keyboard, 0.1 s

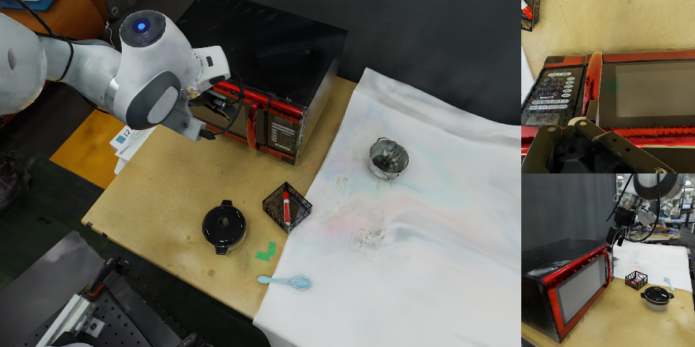R -115 659 519, 17 94 30, -87 0 49, 89. Camera 966, 0 89 46, 100 0 0

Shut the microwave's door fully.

esc
